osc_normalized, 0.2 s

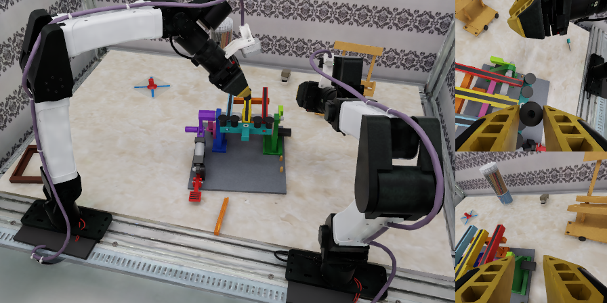R 365 -200 189, 81 38 -45, 30 -92 -24, 29. L 284 -51 235, 7 -68 -73, -91 -34 23, 23. Camera -433 -181 755, 69 17 -70, 23 -97 -1

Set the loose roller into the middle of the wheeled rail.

[-0.011, -0.119, -0.080, -0.006, 0.133, -0.097, 0.39, -0.014, -0.011, -0.045, 0.084, -0.080, -0.090, 1.00]
